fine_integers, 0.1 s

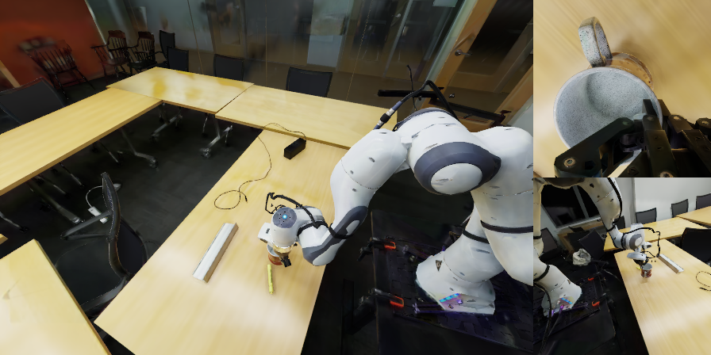R 559 29 111, 2 -12 -99, -58 81 -11, 6. Camera 494 433 978, 21 -68 -70, -96 -28 -1
55920,2900,11084,9496,-29732,1827,630

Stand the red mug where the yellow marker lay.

54065,119,12858,12285,-29285,1540,8
